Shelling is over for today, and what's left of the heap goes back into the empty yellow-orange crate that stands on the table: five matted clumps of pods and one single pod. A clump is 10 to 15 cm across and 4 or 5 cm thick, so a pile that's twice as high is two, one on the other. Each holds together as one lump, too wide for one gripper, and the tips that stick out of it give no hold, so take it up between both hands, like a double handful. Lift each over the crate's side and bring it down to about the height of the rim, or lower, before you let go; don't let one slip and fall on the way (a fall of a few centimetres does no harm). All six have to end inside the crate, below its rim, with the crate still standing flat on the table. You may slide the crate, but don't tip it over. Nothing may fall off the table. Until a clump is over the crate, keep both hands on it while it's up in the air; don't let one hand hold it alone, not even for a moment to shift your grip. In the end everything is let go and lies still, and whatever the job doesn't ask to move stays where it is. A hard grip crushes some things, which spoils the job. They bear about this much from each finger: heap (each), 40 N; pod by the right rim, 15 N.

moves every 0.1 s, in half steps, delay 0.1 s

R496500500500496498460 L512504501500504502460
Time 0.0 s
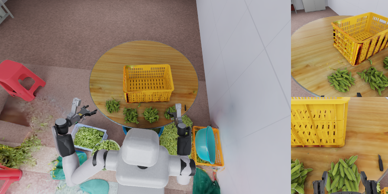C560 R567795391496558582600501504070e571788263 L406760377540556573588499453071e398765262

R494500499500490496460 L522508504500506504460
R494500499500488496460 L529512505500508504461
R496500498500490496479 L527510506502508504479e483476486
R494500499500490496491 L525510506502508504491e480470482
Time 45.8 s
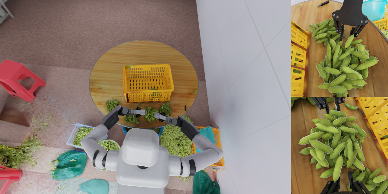C560 R537821391454572553535460585016e616752295 L502820397560574530495541409017e409767315

R480454498503496506500 L521460486500506496500
R480460500503496506500 L521468486500506496500
R480462500503496506500 L523470486500506496500
R482458498502494504500 L523466486500506496500
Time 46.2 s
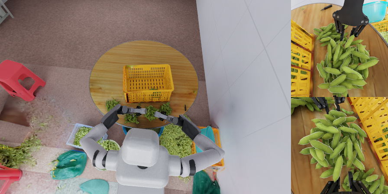C560 R537816390454571553535460585016e617750294 L502815397560574530495541409017e407766316

R482454500504494504500 L523462488502506496500
R482454500505496506500 L521462488502504496500
R480456498503496506500 L521462486500504496500
R482454500502494504500 L521462484500506496500
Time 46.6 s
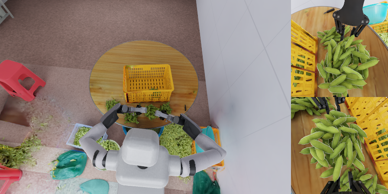C560 R538810391454571553535459584016e618748294 L502809397560574531496542409017e407765316

R482462500502494504500 L521468486500506496500
R482462500503496506500 L521470486500506496500
R482460498503496506500 L521466486500506496500
R482454498502496504500 L523462486
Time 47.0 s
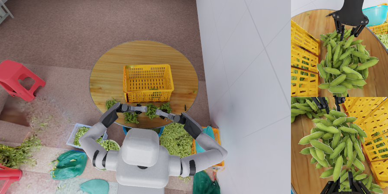C560 R538805391454571553534459584016e619746294 L503804397560574531496542409017e406764317

R482454498502496504500 L523462486
R482454500505494506500 L521462486502504496500
R482456498505494506500 L521462484e506504503
R480464498502494504500 L521472484500506498500
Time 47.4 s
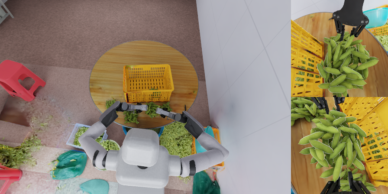C560 R539798391453570554534458584016e620744294 L503797397560573532496543410017e406763318

R482464498502494504500 L523472486500506496500
R482458498502496504500 L523466486500504496500
R482456496502496504500 L523462484
R482456498504494504500 L523462484502506498500
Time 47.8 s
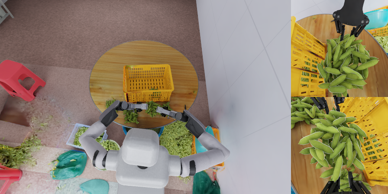C560 R539793391454570554534458584016e621742294 L503793397560573533498543410017e406762319

R484456497505494506500 L523464484502506496500
R482456496503494506500 L523464484502506496500
R479464494502494504500e498504502 L521472484500506498500
R479476494502494504500e496508502 L519482484500508498500
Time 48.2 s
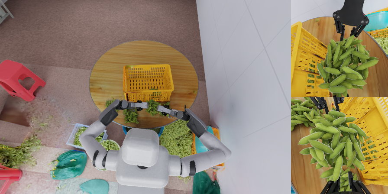C560 R540787392453570554533457584016e622741293 L504787397560572534498544410017e407761321

R477486494501494506500 L519492484498506498500
R477490494500494504500 L519496484498506498500
R477490494500496504500 L519496484500506496500
R477490494502496504500 L518496482500506496500
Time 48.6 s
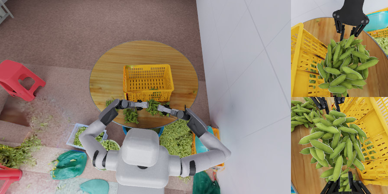C560 R540787392453570554533457584016e622741293 L504786397560573534498544410017e407761321

R477490494502494504500 L519496484500506496500
R477490494500494504500 L519494486500506498500
R477490494501494506500 L519494486500506498500
R477490494501494506500 L519494486500506498500
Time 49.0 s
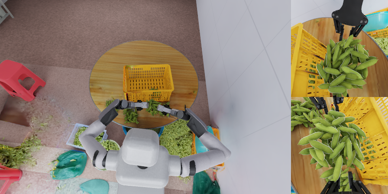C560 R540787392453570554533457584016e621741293 L504786397560573534498544410017e407761321

R477490494500494504500 L519496484500506496500
R477490492500496504500 L519496484500506496500
R477490494502496504500 L519496486500506498500
R477490494503494506500 L519494486500506498500
